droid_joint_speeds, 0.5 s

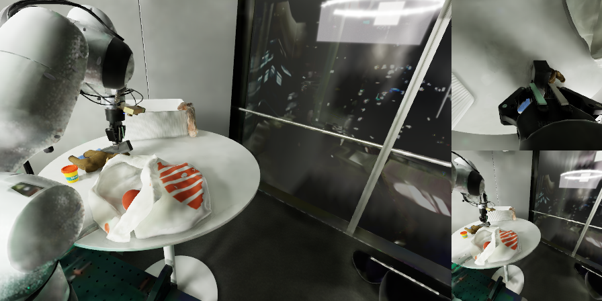R joints 16 44 27 -78 -16 107 -69, 541 400 63, -20 -9 -98, -89 -39 22, 28. Camera -60 -342 488, 84 32 -44, 38 -92 6

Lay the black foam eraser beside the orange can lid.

[-0.01, -0.10, 0.06, 0.17, 0.03, -0.27, -0.02, 1.00]
